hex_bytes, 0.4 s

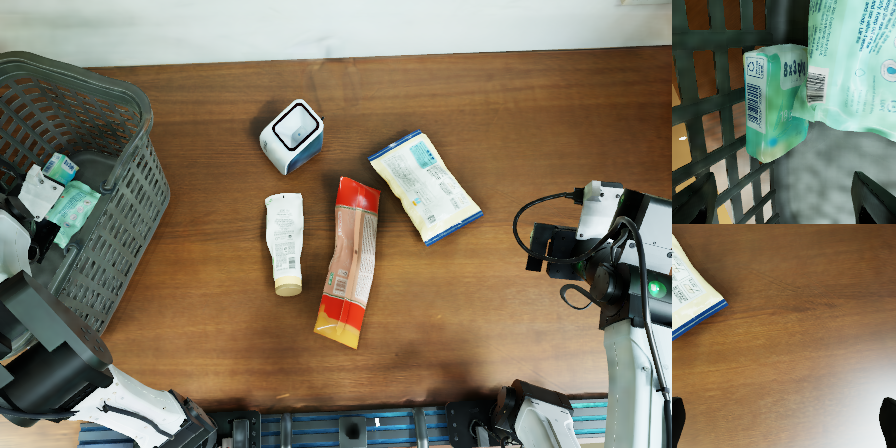R 344 705 246, 10 83 55, 99 -4 -12, 97. L -535 804 295, -46 86 22, 82 51 -27, 68. Camera 919, 0 93 36, 100 0 0

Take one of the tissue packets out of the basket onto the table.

8008008008008008000007C778990D7FF7CB7C07EF
